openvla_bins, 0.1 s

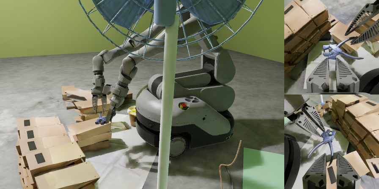R -271 112 1593, 7 98 -17, -99 5 -13, 44. L -199 152 1488, -37 86 36, 29 -26 92, 30. Camera 936, 0 -94 -34

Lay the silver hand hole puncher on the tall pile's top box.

128 129 127 128 127 129 84 128 128 128 128 128 128 34
